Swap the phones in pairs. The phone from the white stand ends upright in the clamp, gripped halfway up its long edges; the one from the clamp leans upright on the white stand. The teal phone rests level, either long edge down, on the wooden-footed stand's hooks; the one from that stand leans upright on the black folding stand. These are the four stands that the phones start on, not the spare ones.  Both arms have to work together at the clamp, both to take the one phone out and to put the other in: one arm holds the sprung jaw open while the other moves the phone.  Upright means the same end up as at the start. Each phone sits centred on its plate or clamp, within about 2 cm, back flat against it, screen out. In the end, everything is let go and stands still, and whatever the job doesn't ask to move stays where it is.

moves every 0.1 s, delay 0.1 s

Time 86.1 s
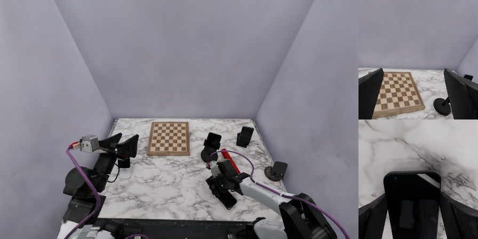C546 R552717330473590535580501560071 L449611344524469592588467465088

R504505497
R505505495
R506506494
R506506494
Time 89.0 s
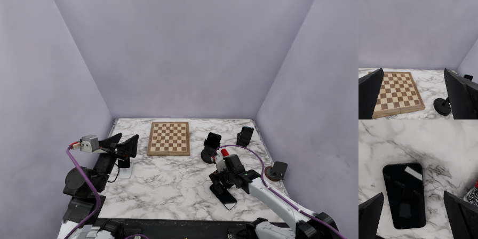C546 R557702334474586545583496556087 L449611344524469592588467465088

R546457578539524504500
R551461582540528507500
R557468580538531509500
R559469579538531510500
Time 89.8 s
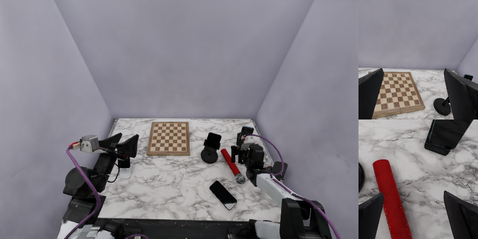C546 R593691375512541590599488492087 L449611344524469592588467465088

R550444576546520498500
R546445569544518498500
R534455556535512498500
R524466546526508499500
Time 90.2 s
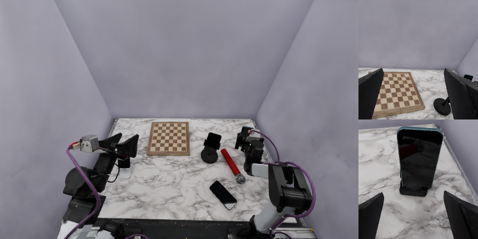C546 R606688395529514595596491472087 L449611344524469592588467465088

R515474534518504499500
R510481527512502499500
R504485518509501499500
R500486513507500499500
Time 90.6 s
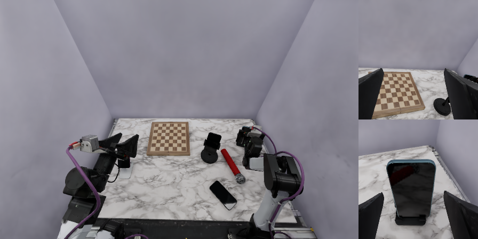C546 R610686403531506595595493470087 L449611344524469592588467465088

R498486509507500499500
R499486508507500499500
R501487507507500499500
R500487507507500499500
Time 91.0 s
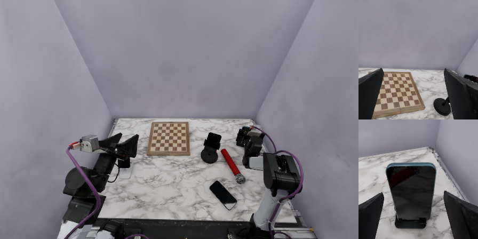C546 R610686404531506595595493470087 L449611344524469592588467465088

R500487507507500499500
R500487507506500499500
R500488506506500499500
R500490504504500499500
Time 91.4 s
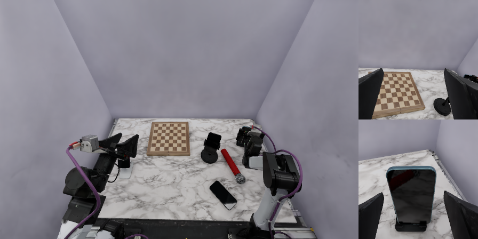C546 R610685405531503595595494469087 L449611344524469592588467465088

R500494502
hold
hold
R499502500
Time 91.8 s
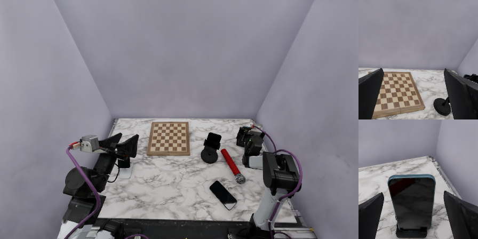C546 R610682406531499595595494469087 L449611344524469592588467465088

R499502500
R499502500
R499502500
R499502500
R500502500
R500502500
R499502499
R500503501
R499503503
R501504507
R503505510500501500500
R504506511
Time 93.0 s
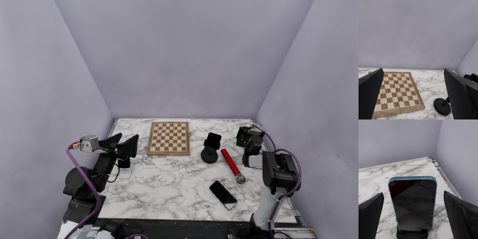C546 R610682407531499595595494469087 L449611344524469592588467465088

R505507511499502500500
R504504509
R503502507
R501502504
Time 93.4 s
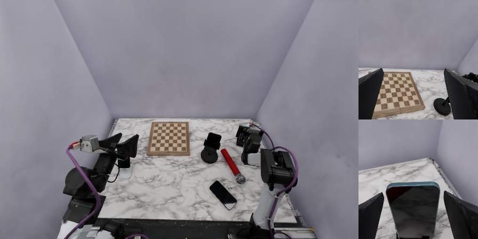C546 R611684411532499595595494468087 L449611344524469592588467465088

R500503501
R500504500
R500503499
R500503499
R500503499
R500503499
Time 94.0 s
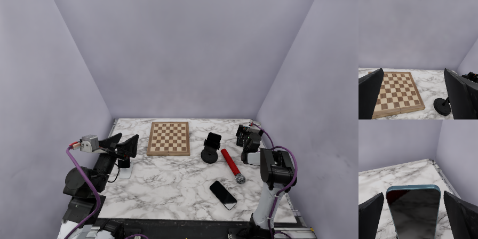C546 R611684411533499595594494467087 L449611344524469592588467465088

R500502500
hold
hold
hold
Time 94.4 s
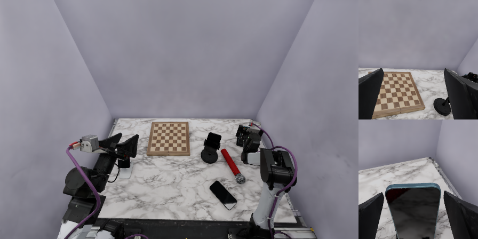C546 R611684411533500595594494467087 L449611344524469592588467465088

hold
hold
R500499500501500500470
R500499500500500500470
R500499500500500500478
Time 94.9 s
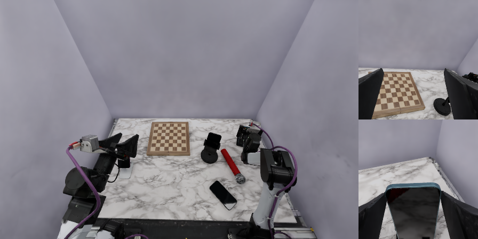C546 R611684411533500594594494467072 L449611344524469592588467465088

R500499500500500500486
R500499500500500500486
R500499500500500500486
R500493500501500500490
R500487500
R501482500501500499490
R502477500
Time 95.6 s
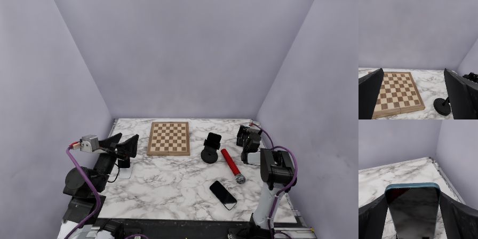C546 R611685412533500594594494467072 L449611344524469592588467465088

R502471499
R502463499
R498459493502499497490
R493455487502498496490
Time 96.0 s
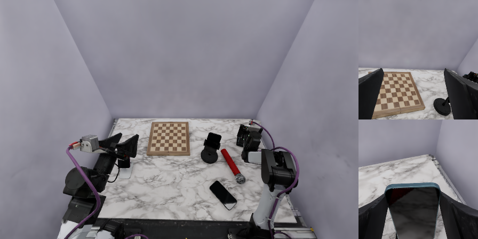C546 R611683411533505594594493468072 L449611344524469592588467465088

R491452478500495489490
R489453470498493483490
R495465461491490470490
R501476459486487460490
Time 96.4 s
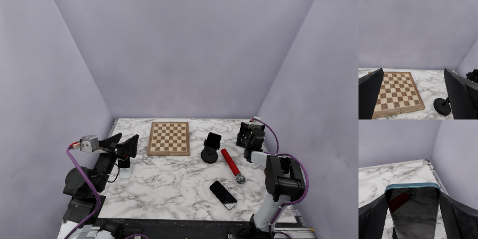C546 R609672405530505595594480471072 L449611344524469592588467465088

R503486459482483451490
R504491460481481446490
R504495459481480443490
R501497458481478441490
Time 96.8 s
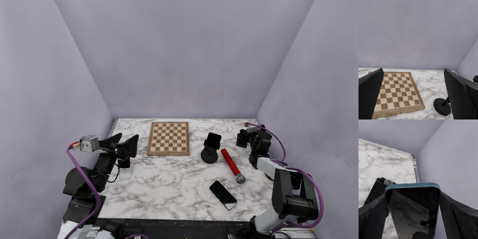C546 R610670394521513597581443490072 L449611344524469592588467465088

R500499453481477441490
R501502448480477442490
R501509439479478448490
R501515433478478454490
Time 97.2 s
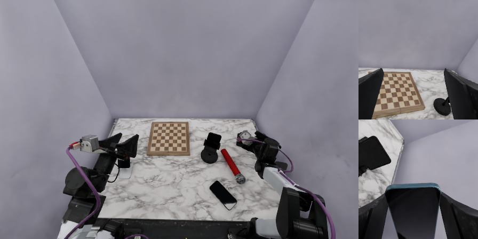C546 R611670378512528595535409522072 L449611344524469592588467465088

R501528435479481469490
R502538439480483481490
R503550455483485495490
R503556466485487505490
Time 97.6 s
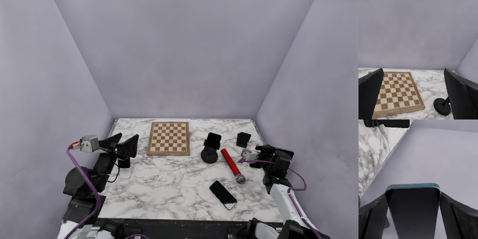C546 R615677359510544590509410543072 L449611344524469592588467465088

R506546480492489507490
R507533489499491505490
R508522495502492503490
R509515498504493500490
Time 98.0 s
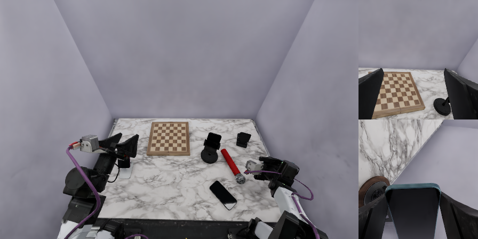C546 R620691352503554584515417553072 L449611344524469592588467465088

R508508500506494499490
R507506499506495498490
R502503500505495499490
R500501501504496499490
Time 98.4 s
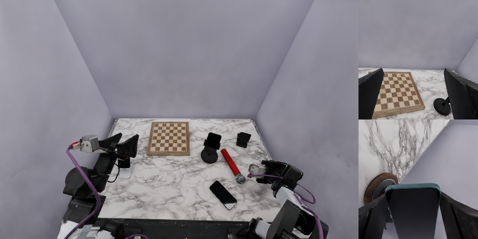C546 R624696351502555584515417554072 L449611344524469592588467465088

R497498502504496499490
R497496502505496499490
R497496502505496499490
R497496502505497499490
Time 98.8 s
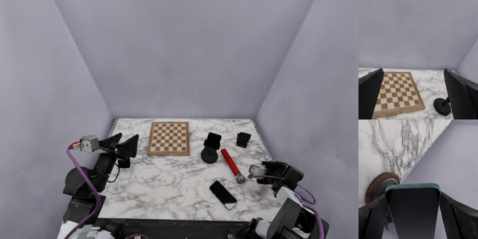C546 R624696351501555584515417554072 L449611344524469592588467465088

R497496502505497499490
R497496502505497499490
R497497501504497500490
R498497501503498500490
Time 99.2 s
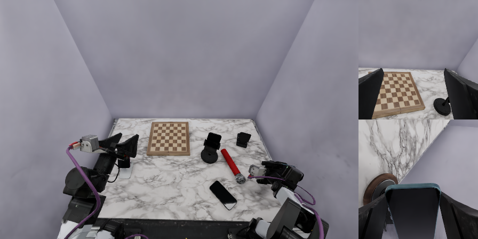C546 R623696351500553585514416552072 L449611344524469592588467465088

R499498501
hold
hold
hold
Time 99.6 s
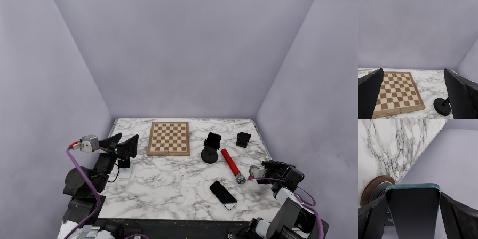C546 R623695351499551586513415551072 L449611344524469592588467465088

hold
R501501500
R502502501501501499490
R502506502502502499490
R502511502502503499490
R503514501502503500490
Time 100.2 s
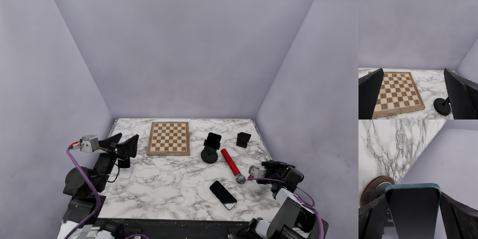C546 R623696351499550587512414550072 L449611344524469592588467465088

R505512499502503499490
R505509499502503499490
R503507498501502499490
R503505498
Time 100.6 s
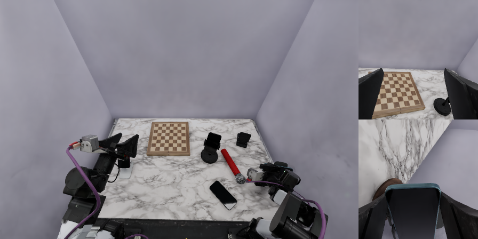C546 R622701351500550587512414549072 L449611344524469592588467465088

R502505498
R502504498
R501504498
R501504498
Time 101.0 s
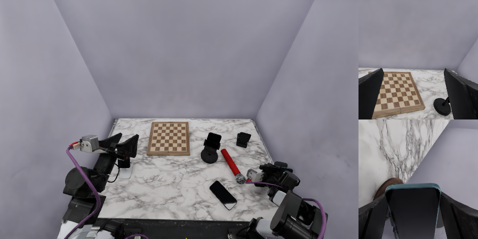C546 R623702350501548588512413548072 L449611344524469592588467465088

R501504498
R501504498
R501504498
R500504498
R500504499
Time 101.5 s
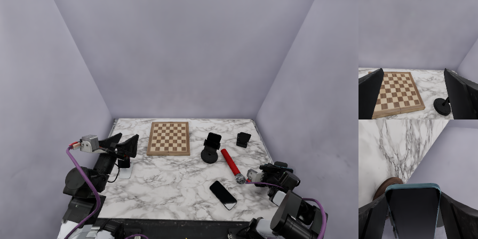C546 R623702350501548588512413548072 L449611344524469592588467465088

R500503499
R500503499
R500503498
R500503498
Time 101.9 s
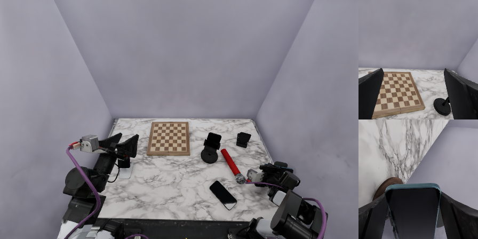C546 R623702350501548588511413548072 L449611344524469592588467465088

R500503498
R500503498498500501517
R500503498498500501517
R499503499498500501515
R499502499
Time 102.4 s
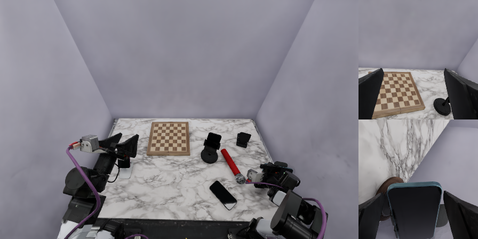C546 R623702350501549587512413548087 L449611344524469592588467465088

hold
hold
R501498501
R499497498
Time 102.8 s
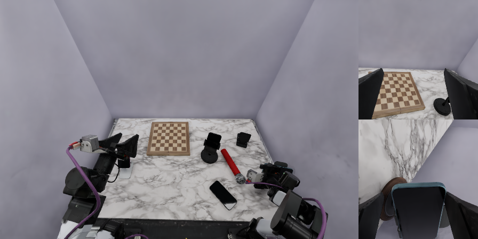C546 R623703350500550587513414549087 L449611344524469592588467465088

R497498495499499501500
R494496489
R493495484498499502500
R489493478498499503500
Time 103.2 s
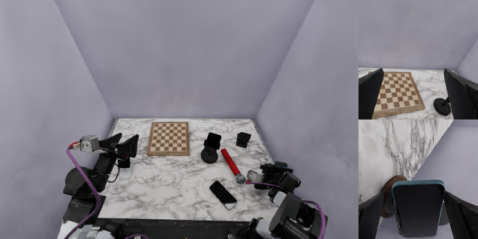C546 R623702348501551586513414550087 L449611344524469592588467465088

R485495473497498504500
R481494473496499508500
R479493474494500511500
R469497480490501517500
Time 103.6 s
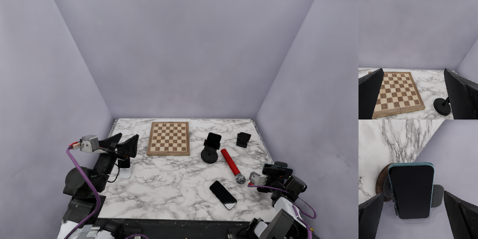C546 R622696340504551586514415550087 L449611344524469592588467465088

R463497485486502521500
R457495487482505526500
R454497484477509529500
R449503478470514531500
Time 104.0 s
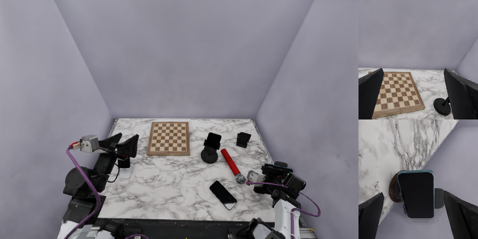C546 R612691339496559581525422557087 L449611344524469592588467465088

R445507474463517531500
R438509475459518528500
R437511476456519524500
R435514478456520516500
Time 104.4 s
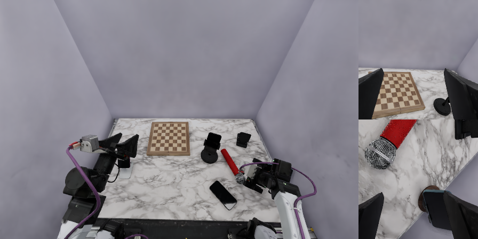C546 R591689337480579558547456577087 L449611344524469592588467465088

R435514479458520508500
R434517481463524500500
R435520482466528494500
R441526485471532488500
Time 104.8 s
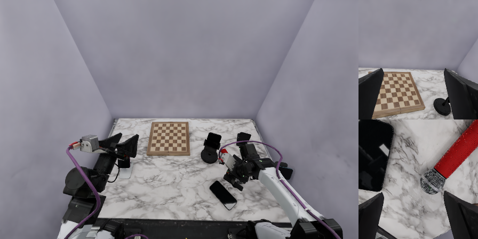C546 R567695333480595522555492583087 L449611344524469592588467465088

R446531490476534485500
R461536496484530487500
R473536501492524491500
R488529502498517495500
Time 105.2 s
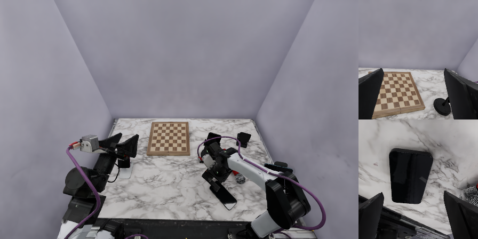C546 R552707330496600500572503569087 L449611344524469592588467465088

R494523504501510498500
R498516502501505499500
R502514498500503499500
R503511496499502498500
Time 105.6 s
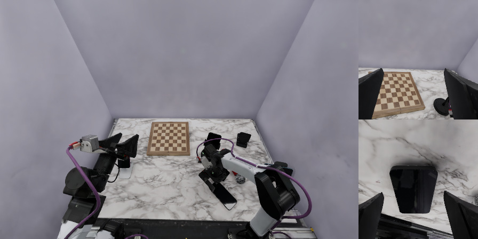C546 R550712332496600502577502563087 L449611344524469592588467465088

R503508497
R503506497
R503506497
R503506497
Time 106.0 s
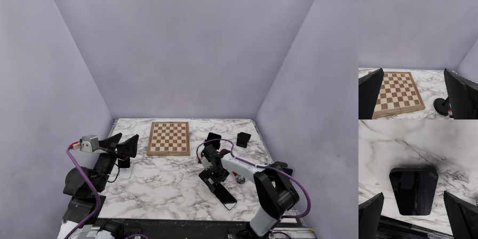C546 R550712332496600502578502563087 L449611344524469592588467465088

R503506497
R503505496
R502504497
R501501499
hold
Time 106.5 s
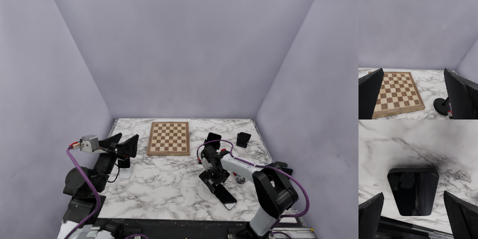C546 R551714331498600501579501562087 L449611344524469592588467465088

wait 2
R499502500
R499503501501500501500
R499507501
R500510500
R500510499500501500500
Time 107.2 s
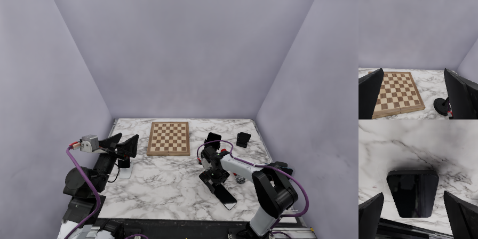C546 R551715331498600501579501562087 L449611344524469592588467465088

R501508499
R500504500
hold
hold
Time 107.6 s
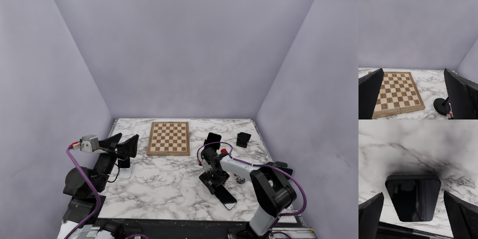C546 R551717331498600501579501561087 L449611344524469592588467465088

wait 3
R500502500
R500503501
R500506501501500499500
R501508501
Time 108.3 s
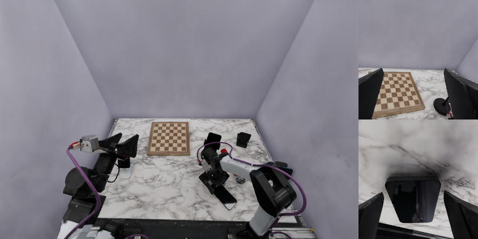C546 R551718331498600502579500561087 L449611344524469592588467465088

R501508500
R500507500
R499504501
R499503501
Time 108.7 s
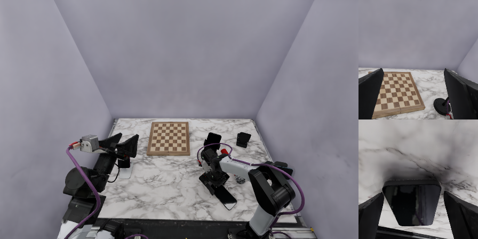C546 R552719330499600502579500561087 L449611344524469592588467465088

R499503501
R499503501
R499503501
R499503501
R499503501500499500470
R499503501500499500470
R499503501500499500478
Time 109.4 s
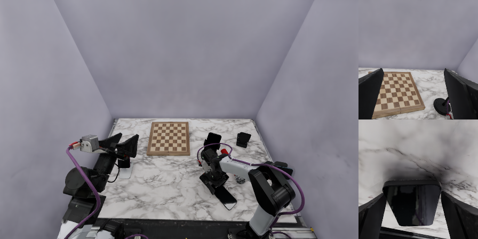C546 R552719331499600502579500561071 L449611344524469592588467465088

R499502501500499500486
R499502501500499500486
R499502501500499500486
R500495499
R501488498499499500490
R501478497
R501468496499499499490
R507451503504498499490
R512434512509496500490
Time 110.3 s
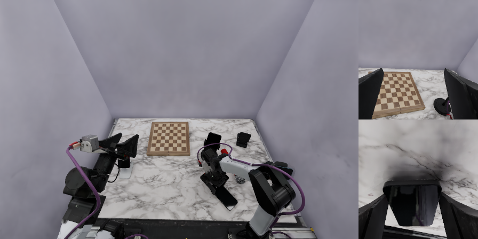C546 R552717330500600501579500561071 L449611344524469592588467465088

R520420526522495501490
R528413534530493500490
R539413545538497500490
R543415554543501500490
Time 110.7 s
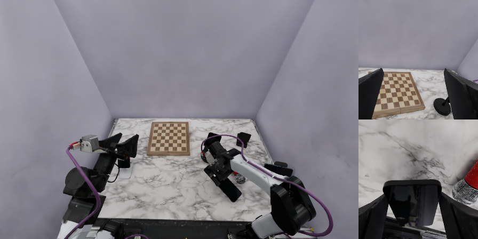C546 R556699337497598522578489562071 L449611344524469592588467465088

R548421564544509500490
R550424571545514501490
R552433578543520503490
R554438584543524504490
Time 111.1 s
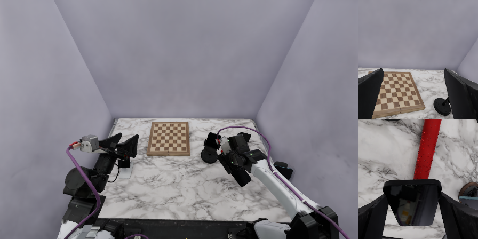C546 R573680353503582558586469541071 L449611344524469592588467465088

R554440588544527506490
R554443591544528508490
R552447591545527511490
R550447590546527513490
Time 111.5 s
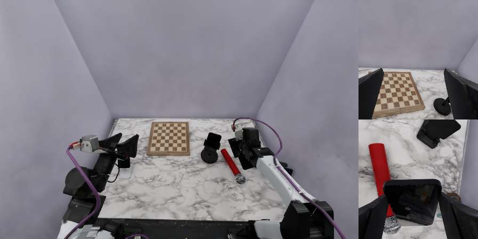C546 R590677374518563575594466506071 L449611344524469592588467465088

R545447586547524515490
R541446582548521515490
R536446571546517514490
R533444563543514513490
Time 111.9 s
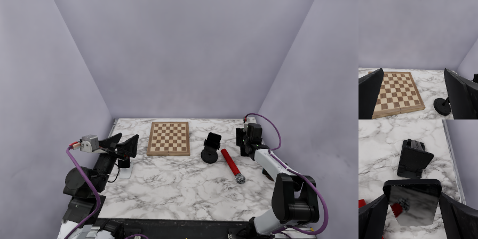C546 R602681393530545584595480477071 L449611344524469592588467465088

R527446552538510509490
R523449545533508507490
R515460537527504503490
R510469532521502501490
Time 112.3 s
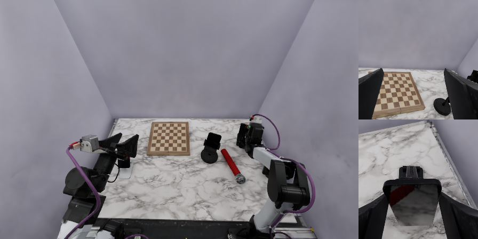C546 R608683403534533588594493466071 L449611344524469592588467465088

R508471527518501500490
R508471523516501499490
R506467519515500499490
R504466517514500498490
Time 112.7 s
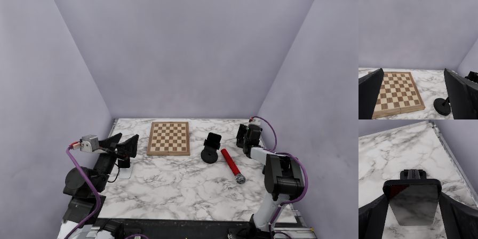C546 R609689406535532588594495465071 L449611344524469592588467465088

R504463515514500498490
R504463514513500498490
R505463513512500498490
R506463512512501499490
